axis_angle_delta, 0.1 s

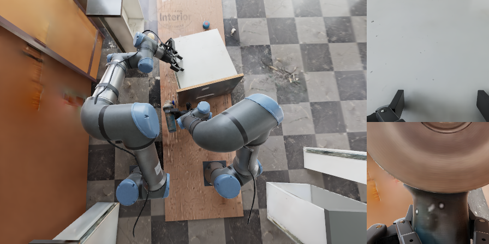R 434 66 107, 17 97 -20, -33 -14 -93, 57. L 752 -62 221, -5 -77 -64, -99 -5 13, 88. Camera 267 -24 975, 11 -3 -99, -5 -100 2

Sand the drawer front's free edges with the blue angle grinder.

right position: 0.2 0.0 0.2; rotation: 0.47 -0.74 0.48 0.4; gripper: 1.6
left position: -0.2 0.0 -0.4; rotation: 0.42 0.87 -0.27 0.4; gripper: 8.7
